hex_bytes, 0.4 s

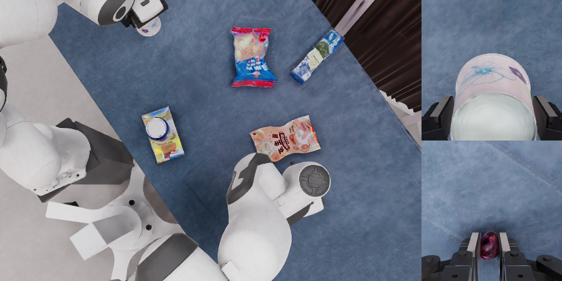R 212 1189 10, 0 100 0, -94 0 -34, 13. L -198 1074 471, 0 100 0, -81 0 -58, 60. Camera 1214, -1 99 11, 100 1 0

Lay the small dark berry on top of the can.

8027F6623800800800D9B8008008008008008004BA
